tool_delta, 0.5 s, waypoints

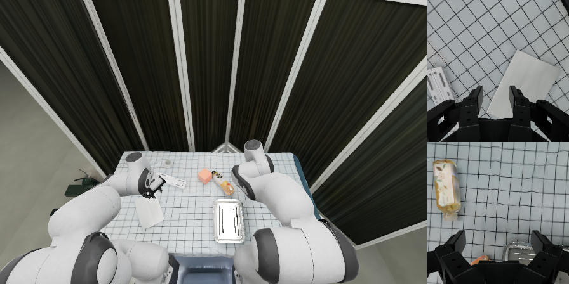R 261 900 516, 25 97 3, 7 1 -100, 85. L -305 944 450, 9 100 -4, -60 2 -80, 36. Camera 1138, 1 75 67, 100 -1 0

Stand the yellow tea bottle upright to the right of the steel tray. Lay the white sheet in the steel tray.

R515374623502531489500 L467511596491506551501
